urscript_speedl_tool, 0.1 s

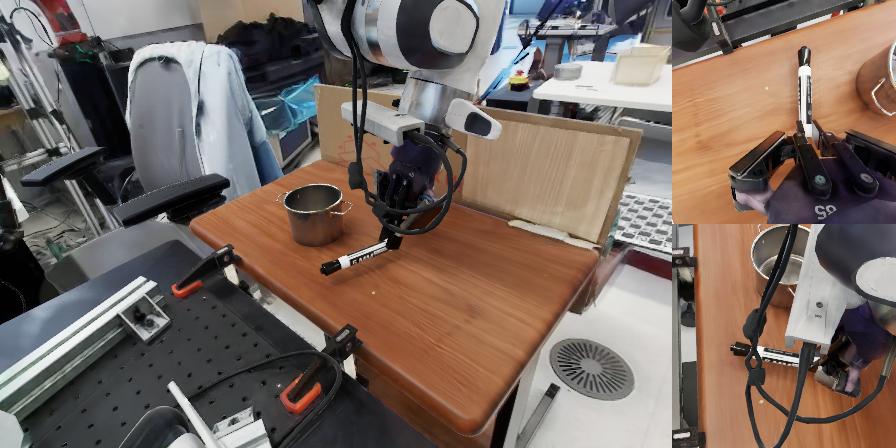R 44 327 463, -35 92 -19, -44 1 90, 15. Camera 360, -6 53 84, 99 11 0

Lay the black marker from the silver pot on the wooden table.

speedl(in_tool([-0.001, -0.003, 0.005, 0.00, 0.00, 0.00]), a=5)
rq_move(255)
